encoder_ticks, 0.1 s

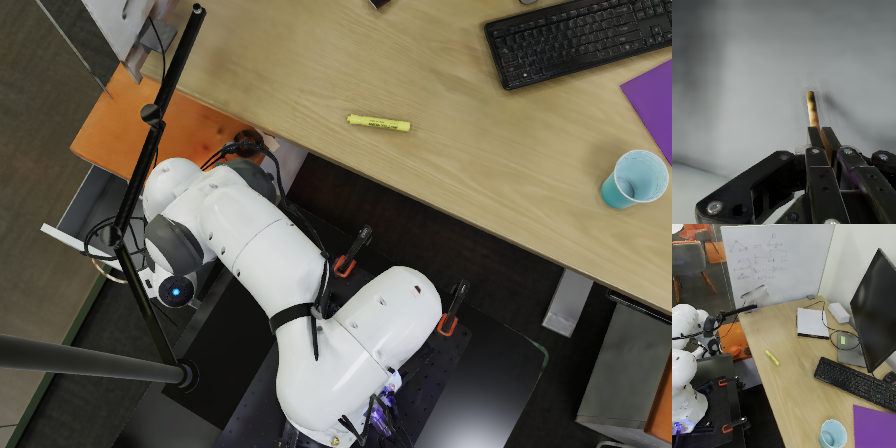R joints 73 97 12 -77 -144 153 23, 503 -27 386, 41 -24 -88, -91 -19 -37, 7. Camera -2 66 2156, 11 -19 -98, -87 -49 0
2883,3157,2184,1172,410,3785,2306,7

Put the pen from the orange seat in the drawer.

2884,3169,2189,1188,381,3767,2329,22
